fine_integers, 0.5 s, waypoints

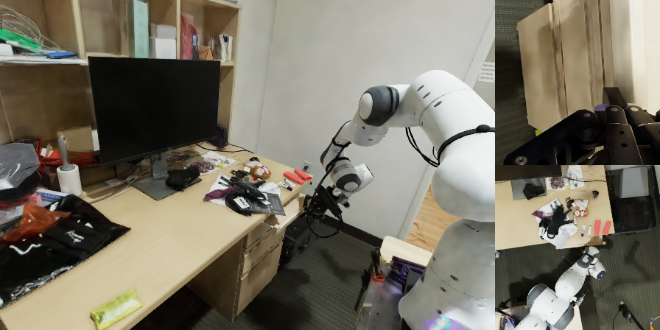R 443 459 -84, -24 58 -78, 13 81 57, 0. Camera -580 163 603, 78 47 -42, 55 -83 11
44319,45878,-8352,-776,-27291,-8834,0

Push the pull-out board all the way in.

44317,51240,-8552,-973,-27190,-10307,19
